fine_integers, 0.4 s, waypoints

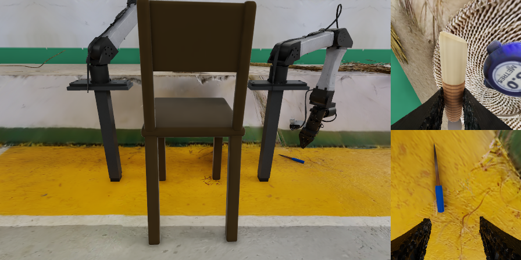R 166 -569 79, 13 11 -99, 77 -63 3, 62. L 492 -25 461, 41 -27 -87, -76 43 -49, 24. Camera -830 5 585, 92 -3 -39, -3 -100 1
16640,-56950,7947,-27851,-13214,-2521,6170,49155,-2496,46069,-14159,24601,-6625,2353

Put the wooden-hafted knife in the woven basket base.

15134,-54903,5962,-27275,-13300,-2176,6064,49844,-2738,46797,-14048,24386,-6821,0
